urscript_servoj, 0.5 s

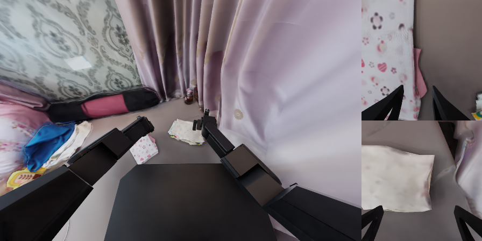R joints -16 6 33 -75 -17 -41 70, 536 -124 142, 24 -5 -97, -19 -98 0, 99. L joints 29 -20 -48 54 70 52 -45, 546 273 72, 7 8 -99, 58 -81 -2, 40. Torso joints 328. Base. Camera 221 24 757, 53 1 -85, -1 -100 -1
servoj([-0.2871, 0.0962, 0.5765, -1.3026, -0.2935, -0.7096, 1.2295]) # right
rq_move(2) # right
servoj([0.5143, -0.3564, -0.8427, 0.9355, 1.2283, 0.9097, -0.7887]) # left
rq_move(153) # left
set_torso([0.328])
set_base([0.000, 0.000, 0.0000])

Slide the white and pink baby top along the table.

rq_move(0) # right
servoj([0.5161, -0.3465, -0.8246, 0.8684, 1.2365, 0.8506, -0.7628]) # left
rq_move(152) # left
